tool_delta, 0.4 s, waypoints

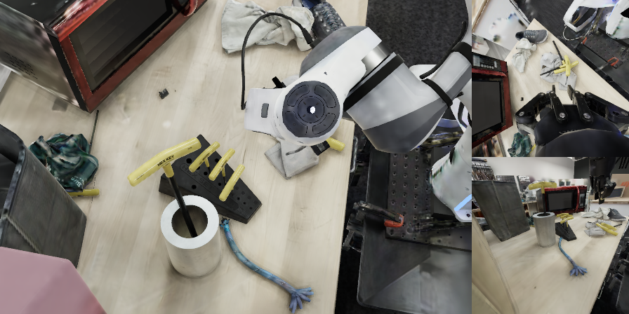R 109 830 565, 7 84 54, 59 40 -70, 35. Camera 1026, 0 86 51, 100 1 0

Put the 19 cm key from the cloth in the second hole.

R523536598474507497499
